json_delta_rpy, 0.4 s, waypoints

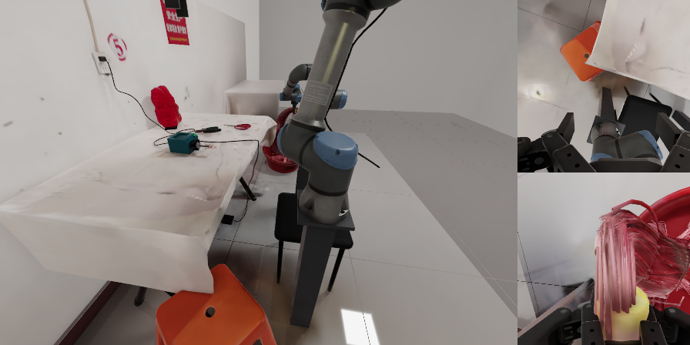R 107 -1339 583, -1 -43 -90, 13 90 -43, 31. L 334 512 1215, 0 0 -100, 31 -95 0, 86. Camera 121 932 1159, 14 -84 -52, -99 -16 0

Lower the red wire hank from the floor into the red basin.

{"right": {"position": {"x": -2.3, "y": -3.0, "z": 2.5}, "rotation": {"roll": -0.4, "pitch": 0.0, "yaw": -0.2}, "grip": 0.01}, "left": {"position": {"x": 0.0, "y": 0.0, "z": -0.1}, "rotation": {"roll": -0.2, "pitch": 0.2, "yaw": 0.1}}}
